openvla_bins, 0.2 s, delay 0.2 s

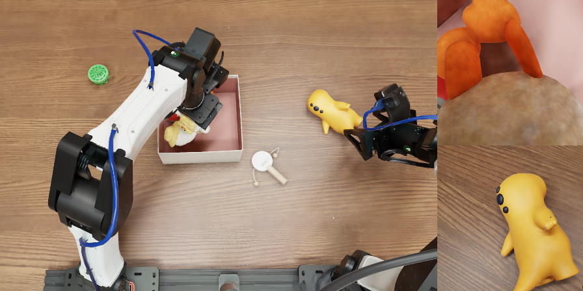R 311 -47 814, -47 -29 83, 81 -51 29, 86. L -52 -80 863, 5 18 98, 82 56 -15, 69. Camera 895, 1 -31 -95

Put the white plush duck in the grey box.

132 124 132 122 131 119 234 128 131 138 128 127 128 170
